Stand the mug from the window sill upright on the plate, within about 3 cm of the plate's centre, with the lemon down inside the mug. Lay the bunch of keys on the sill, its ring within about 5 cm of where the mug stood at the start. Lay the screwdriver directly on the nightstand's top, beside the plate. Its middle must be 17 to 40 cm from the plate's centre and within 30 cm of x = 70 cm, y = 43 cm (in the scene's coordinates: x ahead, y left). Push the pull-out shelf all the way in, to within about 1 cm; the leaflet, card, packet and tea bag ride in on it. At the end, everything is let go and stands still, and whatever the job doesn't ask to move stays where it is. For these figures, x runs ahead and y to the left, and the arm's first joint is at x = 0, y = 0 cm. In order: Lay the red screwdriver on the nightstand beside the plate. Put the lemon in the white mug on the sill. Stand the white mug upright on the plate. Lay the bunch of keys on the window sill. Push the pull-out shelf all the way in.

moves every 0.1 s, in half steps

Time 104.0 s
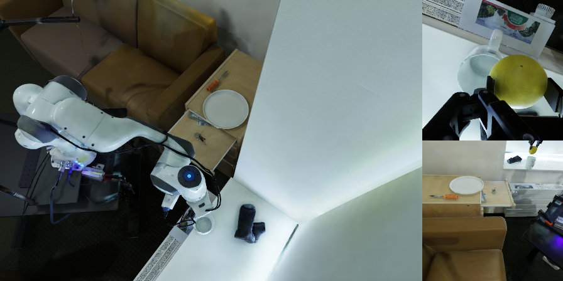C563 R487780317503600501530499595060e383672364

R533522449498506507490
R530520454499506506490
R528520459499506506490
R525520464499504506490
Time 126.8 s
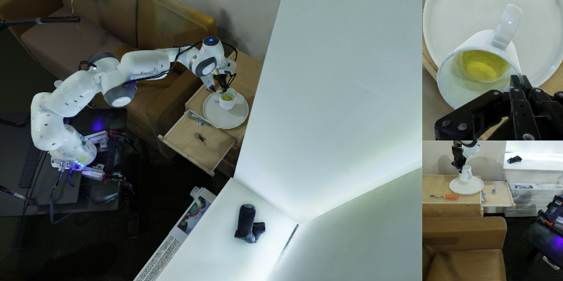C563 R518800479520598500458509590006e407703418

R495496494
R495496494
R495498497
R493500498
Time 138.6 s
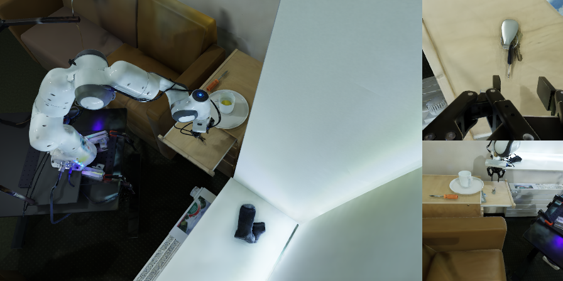C563 R489823423500600500581500559048e400683402

hold
R497500497
R497500497
hold
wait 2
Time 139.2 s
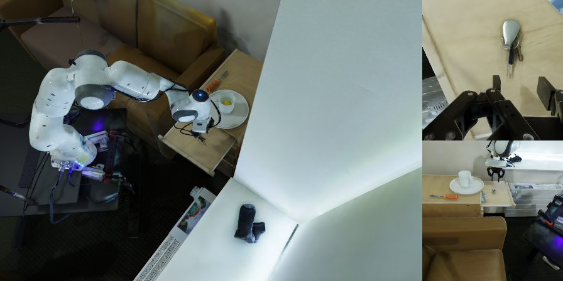C563 R488823422499600500581500559048e400683402

hold
hold
R500528500499502498480
R500554500499504498480
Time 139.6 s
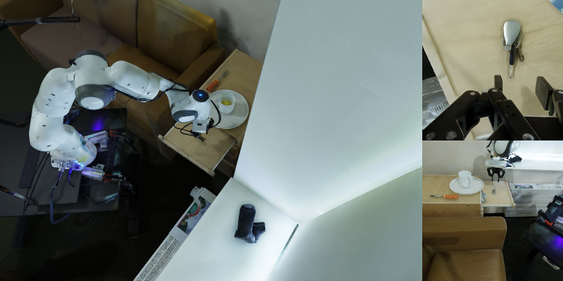C563 R488824422499600500581501559039e400684402

R503572500500506497483
R508562501500506497493
R511556501502506496500
R514546501501506494500
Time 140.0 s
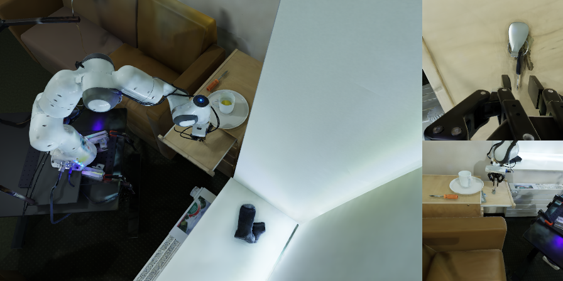C563 R487833422498600500582502557028e404689403

R513538503501504494500
R511534504501504494500
R511530504501504494500
R511526504502504496500
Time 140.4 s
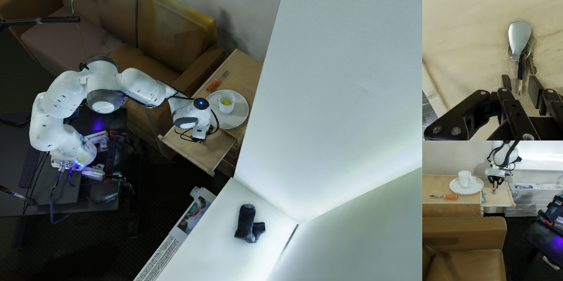C563 R487838422498600499583502555028e406692403

R511524504
R511522504502504496500
R511522504501504494500
R511518504501504494500
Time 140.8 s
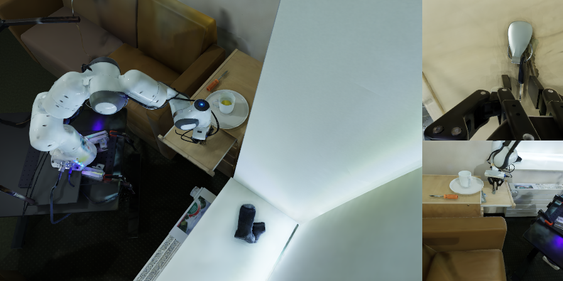C563 R487841422498600499584503554028e407694404

R510512502502502496500
R508508504
R508504504
R507504502
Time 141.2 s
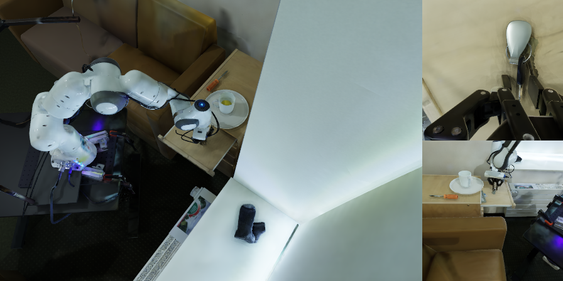C563 R488842422498600499584502554028e407695404

R507504502
R505504503
R504504502502502496472
R501504502502502499472
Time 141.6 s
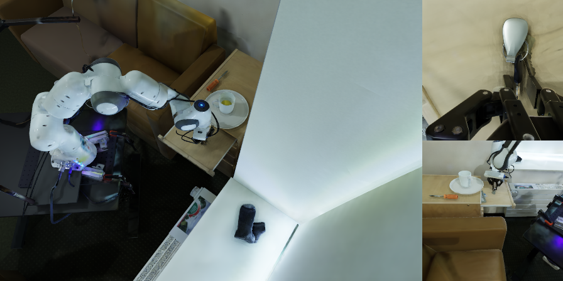C563 R489842422499600499584501554024e408695404

R497502503502502499475
R497500503502500499486
R496500501500500500491
R496500501500500500491
R496500501500500500491
R496500501
R496500501
R496500501
R496500501
R494500499
R494500499
R494500499
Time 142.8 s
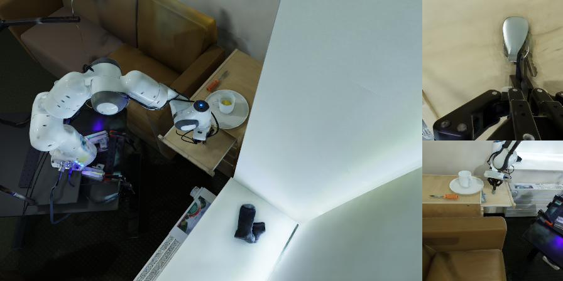C563 R489842422500600500584500554009e407695404

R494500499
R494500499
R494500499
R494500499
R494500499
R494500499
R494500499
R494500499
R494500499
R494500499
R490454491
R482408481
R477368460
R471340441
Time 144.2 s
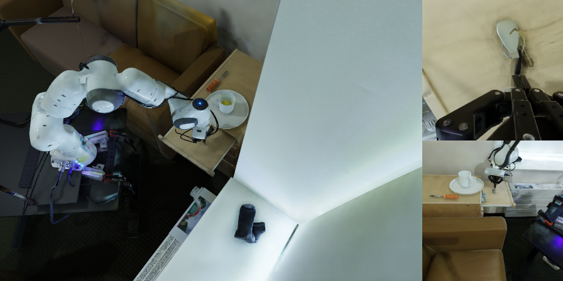C563 R489834420502600500585499553002e404690403

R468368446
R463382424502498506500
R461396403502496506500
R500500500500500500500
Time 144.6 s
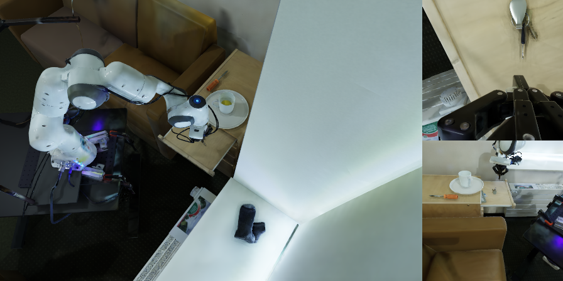C563 R488820412502600500585498553000e397680399

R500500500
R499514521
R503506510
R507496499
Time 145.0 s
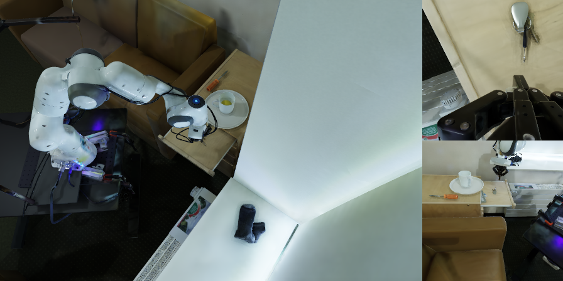C563 R487821413502600500585498553000e397680400

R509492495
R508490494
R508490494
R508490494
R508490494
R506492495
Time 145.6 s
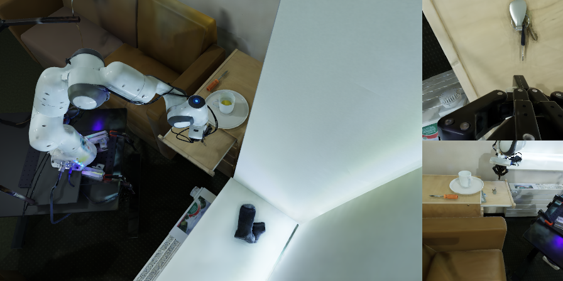C563 R488820412503600500585498552000e397680399

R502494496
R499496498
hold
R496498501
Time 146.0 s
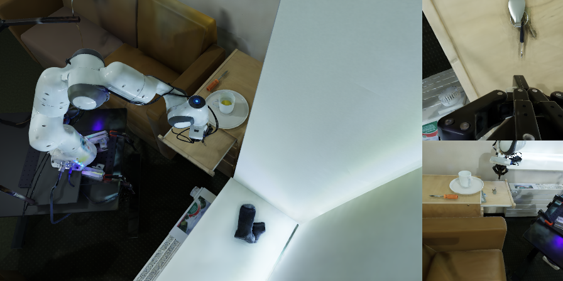C563 R488820412503600500585498552000e397680399

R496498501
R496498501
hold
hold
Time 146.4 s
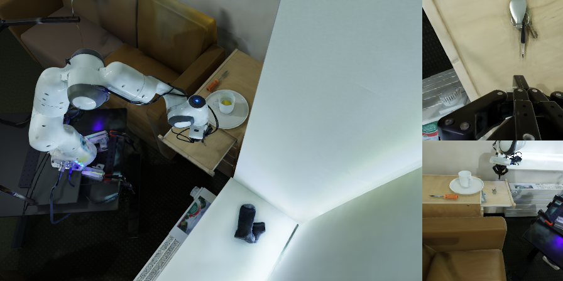C563 R488820412502600499585498552000e397679399

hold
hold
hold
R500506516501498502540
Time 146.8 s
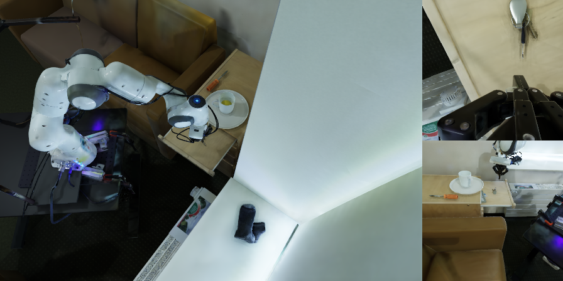C563 R488820412502600499585498552000e397679399

R502508527500496503540
R503512534501494504540
R505514535500494503535
R509516529500496503526
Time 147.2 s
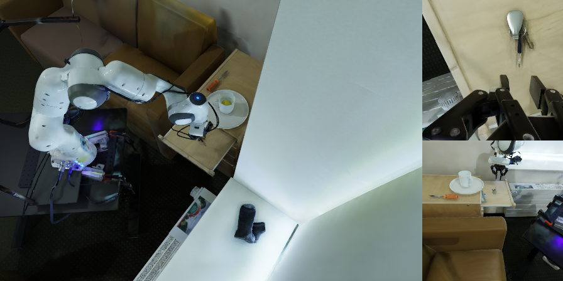C563 R487819416500600500584499554036e397680399

R510520525498496501517
R512522524498496501507
R510524525
R510524525498496501500
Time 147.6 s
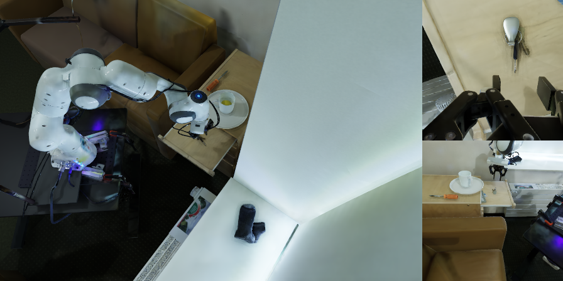C563 R487820419500600501583500556048e398680400

R509522521
R510520515
R510518509
R509516505
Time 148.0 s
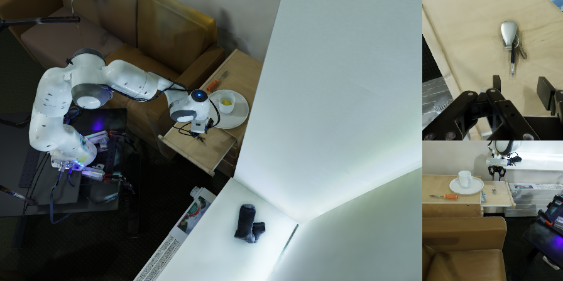C563 R487821421499600501582500557048e398681401

R509516505
R507514505
R505510503
R504506499
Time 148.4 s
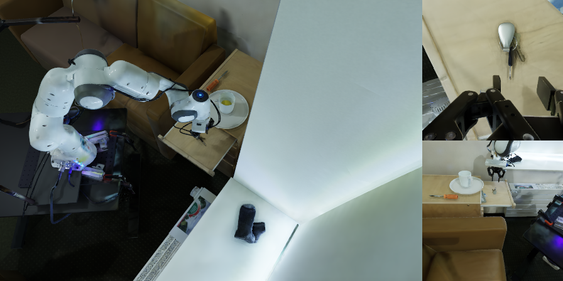C563 R488823422499600500582501557048e400683402

R505500496
R502498496
R500496497
hold
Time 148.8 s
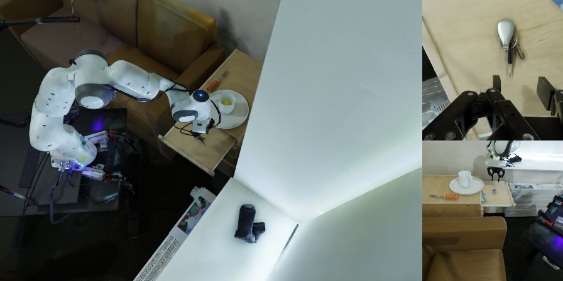C563 R489823421499600500582501557048e400683402

hold
hold
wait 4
R494528502501500502477
R493552504501500502477
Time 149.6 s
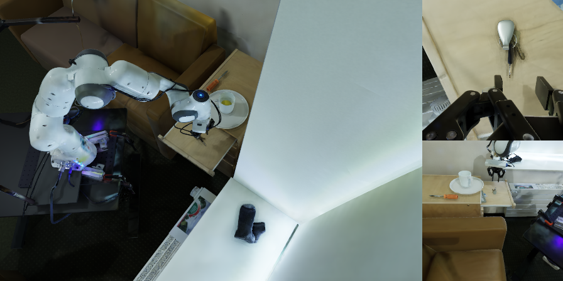C563 R488824421499600500582501557039e400684402

R492572506501500502481
R498564507502500499491
R504562507
R508552506
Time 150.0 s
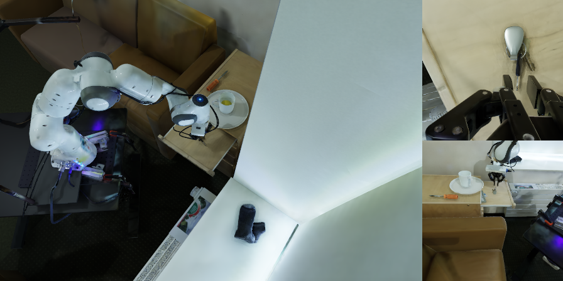C563 R486831422497600499582502557025e403687403

R511546507
R512542505
R512538505
R512534505
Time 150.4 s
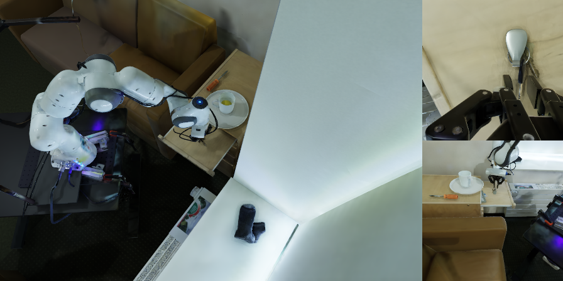C563 R485837422497600500582502557025e405690404

R512532505
R512530505
R512530505
R511526504
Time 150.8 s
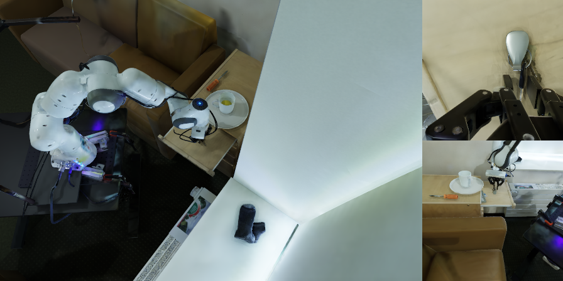C563 R485839422497600500582502557025e406692404

R511520504
R511516504
R513512503
R513510503
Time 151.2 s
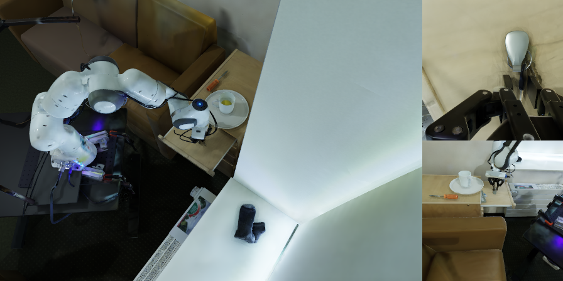C563 R486841422498600500582502557025e406693404

R510510502
R505508503
R503506503502502499475
R501502502500502500475
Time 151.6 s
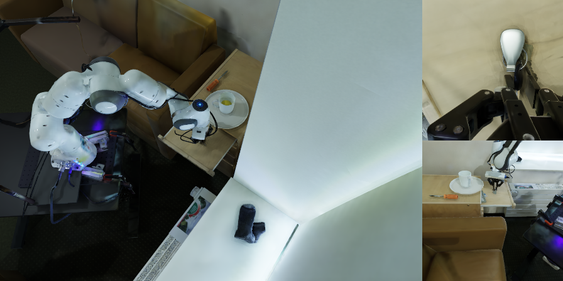C563 R487842423499600500582501557017e407694404

R498502501500500500479
R497502500501500502488
R494504499501500502491
R494502499501500502491
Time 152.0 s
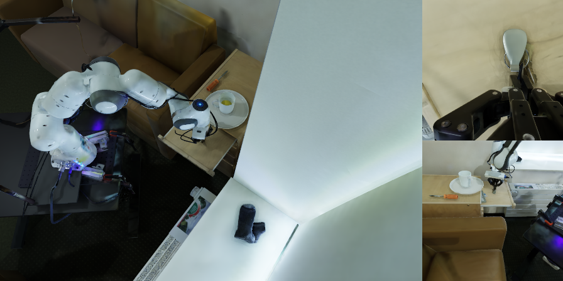C563 R487841423500600500582500557008e407694405

R494502499501500502491
R494502499
R494502499
R496502498
R496502498
R496502498
R496502498
R496502498
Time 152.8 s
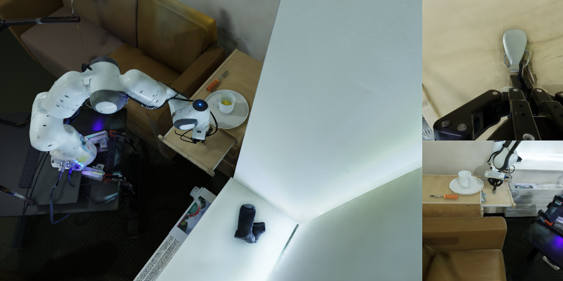C563 R487841423500600500583500556008e407694405

R496502498
R496502498
R496502498
R496502498
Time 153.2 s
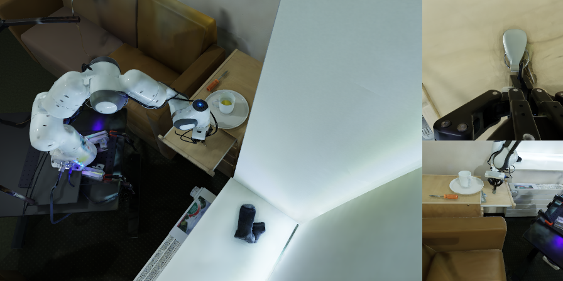C563 R487841423499600500582500557008e407694404

R496502498
R496502498
R496502498
R496502498
R496502498
R496502498
R496502498
R488456489
